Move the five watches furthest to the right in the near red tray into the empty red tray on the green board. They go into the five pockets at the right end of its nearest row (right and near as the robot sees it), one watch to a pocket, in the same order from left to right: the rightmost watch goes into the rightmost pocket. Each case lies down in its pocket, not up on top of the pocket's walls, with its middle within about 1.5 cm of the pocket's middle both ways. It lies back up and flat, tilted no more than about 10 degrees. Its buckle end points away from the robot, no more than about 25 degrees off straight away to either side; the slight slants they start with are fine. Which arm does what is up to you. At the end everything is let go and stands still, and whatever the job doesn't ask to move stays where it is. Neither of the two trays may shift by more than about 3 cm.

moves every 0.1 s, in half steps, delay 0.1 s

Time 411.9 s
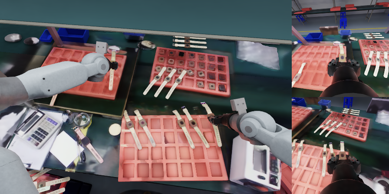C558 R581692339490587549598500520037e631587233 L454672408502573568599505491037e400580292

L323514481486500503490e448486448
L337518467486498500490e452490449
L354520456484498499490e458494452
L373522449484498496490e463496457
L394518450486496494490e469498463
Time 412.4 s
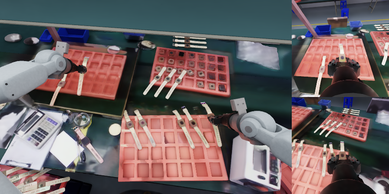C558 R581692339490587549598500520037e631587233 L410677400504582557599504488037e387577279

L415516455487496496490e476502470
L441512466492496497490e482502479
L463506480494498497490e490500487
L484502493e497500494
L493496501
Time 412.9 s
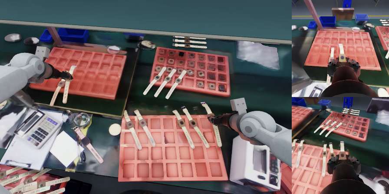C558 R581692339490587549598500520037e631587233 L395681391506587549599500489037e382577273

L497498500
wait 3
R491496508e496496510
R465488530506498494490e486486542
R425480558511498492490e467476586
R368484560511498492490e447480623
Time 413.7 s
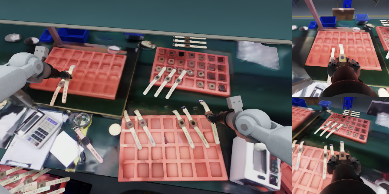C558 R576691343492586551598497520037e628586240 L394681391506587550599500490037e382577273

R320498546509498494490e427496648
R282516511501496501490e412516655
R272532473496496507490e405538645
R291538443491498508490e406552624
R332534430486498508490e419552592
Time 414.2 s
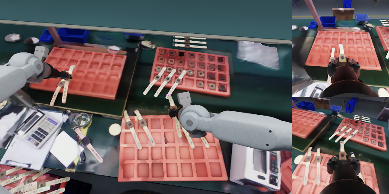C558 R529693347493584554598496519037e610587273 L394681391506587549599500490037e382577273

R394520447490500507490e449538554
R459506482e479518521
R493502496
hold
hold
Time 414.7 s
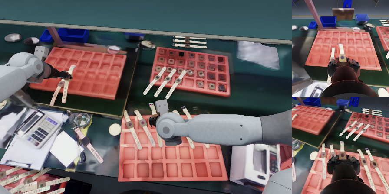C558 R511696339490587549598500520037e600593284 L394681391506587549599500490037e382577273

hold
R501512501 L500510500499502499490
R501522499 L500522497496506499490
R501530499 L496532496493506499490e525490526
R500526500 L496526499496506499490e532482530
R501526501 L492524500496506501490
R501526501 L493530499494506500490
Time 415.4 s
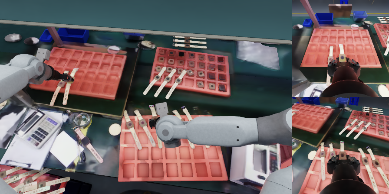C558 R511701338490587549598501519037e599596285 L395686391510588546599497484037e386576277

R501530501 L496532501493506499490
R501526501 L494526503494506497490e532498533
R501526501 L494522506e534492531
R499526501 L490526504497502503490
R499528501 L494532497
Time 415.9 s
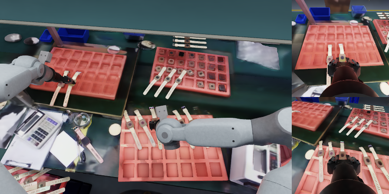C558 R511707338490587549598501519037e598599286 L395692391514590542598494479037e391577283

R500520503 L497522500
R501518501 L497516503e520500517
R500516503 L499516504e523498520
R500512500499498499514 L496512501499500501514
R500504503500498500506 L496506499500500500505
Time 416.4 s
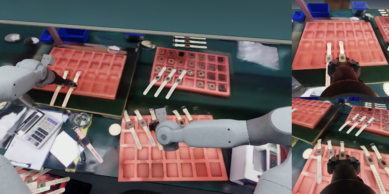C558 R511712338490587549598501519038e597602287 L395698391514590540598494479038e395578287

R500498503500500500507 L496500499500500500507
R499494501 L496496499e516490507
R500466494 L496472493e517470497
R501440487 L493448490
R504432476 L494440477
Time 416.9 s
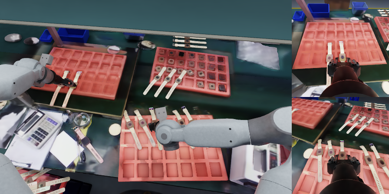C558 R512709337490587548598500519045e598600287 L394694390514590540598494479045e397575287

R506436463 L493450465
R504464473 L494476472e503468480
R500486492 L496498487e510486499
L500506494
hold
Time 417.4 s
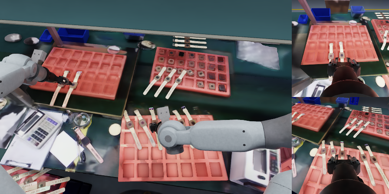C558 R512699332490587549598501519045e601595283 L393686385514590540598494479045e397567281

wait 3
R507498507503498500500e507500493
R521492524506494503500e526498477
R544488544510490504500e550496456
R573484557513488504500e569498434
R600488553510486501500e579500413
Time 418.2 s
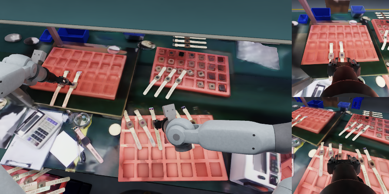C558 R518697338484584552596501526045e609594276 L393686385514590540598494479045e397567282

R623496536506484500500e584504397
R637508513501486499500e578508386
R646520488496490496500e568514384
R637528468492492494500e554518390
R620532456489496494500e541520403
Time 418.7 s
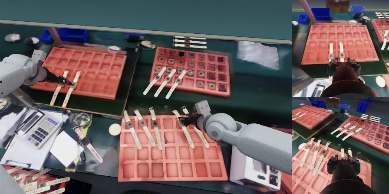C558 R545697342478583552592500540045e627596252 L393686385514590540598494479045e397567282

R592530456489498497500e528518424
R555520470493500499500e516512453
R524508490e506504480
R506500500
hold
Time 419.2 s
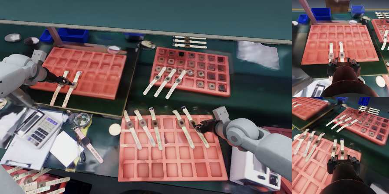C558 R565703334479587545591500542045e633599236 L393686385514590540598494479045e397567282

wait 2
L504500504e503500503
L520502514503502503500e506500506
L540502528507504504500e510502510
L568504540511506503500e516502516
L586508547516506504500e521504521
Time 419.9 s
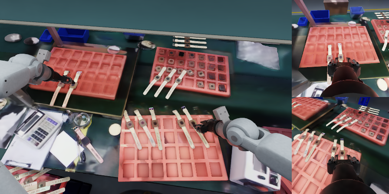C558 R565703334479587545591500542045e633599236 L397687389512589543597497477045e399568283

L606508550517506503500e525506526
L627510548518506501500e528510528
L641510546518506501500e534512531
L657510536520504500500e537516534
L668508527520500497500e540518534
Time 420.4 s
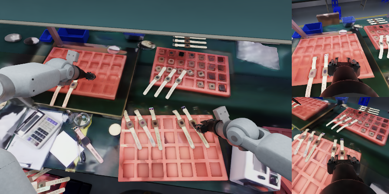C558 R565703334479587545591500542045e633599236 L426689402511581558597505475045e406570290

L675510509516496496500e542522537
L677510491514494494500e545526537
L674510471511492492500e547528535
L666518448507488490500e547530535
L656518430504484490500e548534534
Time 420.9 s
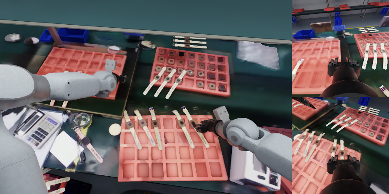C558 R565703334479587545591500542045e633599236 L463691403509572569598505482045e416575299

L644520410499484490500e548536531
L630520393493482490500e547534527
L613520379489482491500e544536524
L598520369486482491500e542536523
L581518363483482494500e541534518
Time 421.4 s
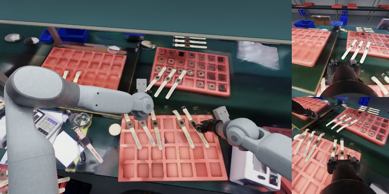C558 R565703334479587545591500542045e633599236 L495696381501572569600498500045e428585306

L567516363483484497500e540534517
L556512369482486499500e535532513
L541510377482488499500e530528510
L533502394484490499500e524522507
L521502411486494500500e520518506
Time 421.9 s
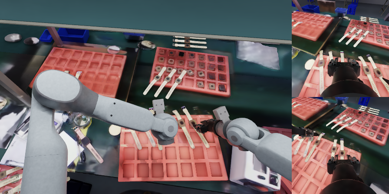C558 R565703334479587545591500542045e633599236 L510700347492582556599498517045e438593310

L516500436489496500500e513514504
L509498463494498500500e507508501
L506496486e503504500
L503498497
L504498501
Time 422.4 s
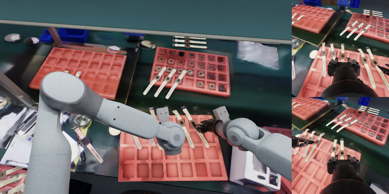C558 R565703334479587545591500542045e633599237 L512700333489586549598500521045e440596311

L503498503
L503498503
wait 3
R499510504 L500510506
R494518508 L500520511
R493524510 L497528514e486550506
R493524510e487482532 L499528513e483558506
R496524510e484478535 L496528510
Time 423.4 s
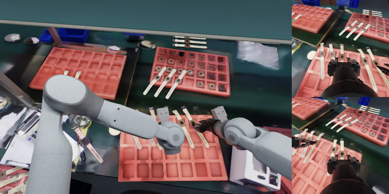C558 R564706336479586546591500542045e632599240 L513704335490586550598500520045e440601312

R497522508 L497524514
R496522510500498500500 L496526516500502500500
R493524507 L494528514e489534500
R496522507e487490530 L494524514e489536500
R497520506e486486528 L496524510
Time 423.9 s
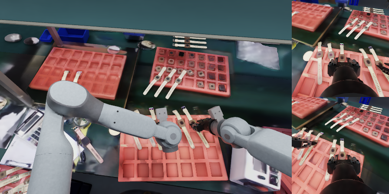C558 R563711339478586546591500542045e629597246 L512711338491586550598500519045e438609312

R500512503499500499481 L497510508500500500480
R499506499499500499481 L497504503500500500480
R499502499500500500486 L499502501500500500486
R499502499500500500490 L499502501500500500490
R499502499500500500490 L499502501500500500490
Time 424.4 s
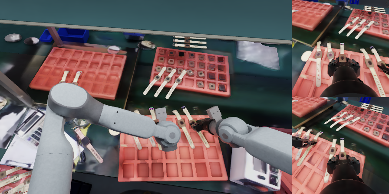C558 R562713339479587545590500543037e628595249 L512713339491586549598499519037e437611312

R499502499500500500490 L499502501500500500490
R499480499 L496464501
R499458499 L494428503
R499444501 L489406508500506500490
R497444503 L480414508500514500490
R497444503e497464483 L466418514500518500490
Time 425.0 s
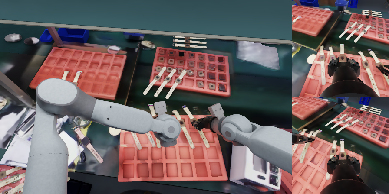C558 R563705339479587545590500543037e629593246 L510700341492587549599500516037e431604311

R497444503e494458486 L462420513500522500490
R499444501 L459422515501522499490
R499446499 L458426514500522497490
R497444500 L455426517499522499490
R496444501e487452487 L452426520500520500490
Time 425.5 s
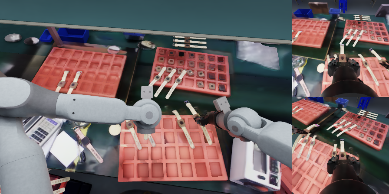C558 R563692339479587545591500542037e628586241 L499680345502587550600500497037e412594303

R496464501e486458497 L473454513501510499490
R500486500 L493484501
L504500493
L503500497
hold
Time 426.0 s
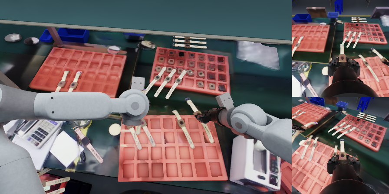C558 R563686339479586546591500542037e627581240 L494673347505587550600500490037e402591297

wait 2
L494498514e494500497
L473500555504502499490e476504487
L436504606507500496490e452510472
L388514634507498496490e435514457
L350524635504496499490e429516449
L320536617500494503490e432518446
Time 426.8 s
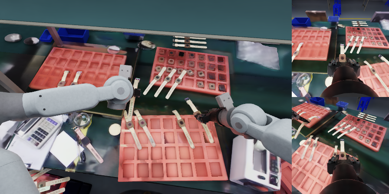C558 R562686339479586546590500543037e627581240 L481675367510584553599497486037e394592292

L316540584496494504490e442518448
L336540550493494504490e452514455
L391526527494494503490e472510472
L452510511e490504490
L489502503
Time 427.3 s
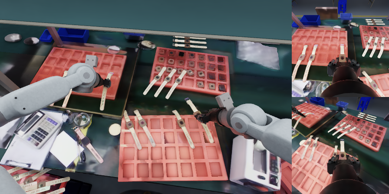C558 R562686339479586546590500543037e627580240 L446683382506586550599499490037e381596281

L496502501
L496500501
L496500501
L496500501
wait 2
R490498507e494494511
R460494528506502500490e479484541
R422490549511506500490e456474578
R384496551510510501490e435472607
